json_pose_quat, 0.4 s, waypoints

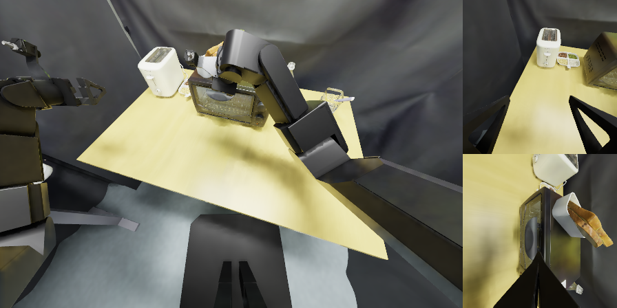R 631 53 250, 66 25 -71, 75 -23 62, 0. L 602 483 242, 86 -5 -50, -5 -100 1, 99. Base. Camera 218 22 500, 50 0 -87, 0 -100 0
{"right": {"position": [0.631, 0.053, 0.250], "rotation": [0.134, 0.696, 0.607, 0.358], "gripper": 0.000}, "left": {"position": [0.602, 0.483, 0.242], "rotation": [0.016, 0.867, -0.017, 0.498], "gripper": 0.099}, "base": [0.000, 0.000, 0.000]}

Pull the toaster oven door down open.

{"right": {"position": [0.633, 0.066, 0.250], "rotation": [0.118, 0.698, 0.611, 0.354]}, "left": {"position": [0.599, 0.490, 0.244], "rotation": [0.012, 0.867, -0.008, 0.498], "gripper": 0.100}}
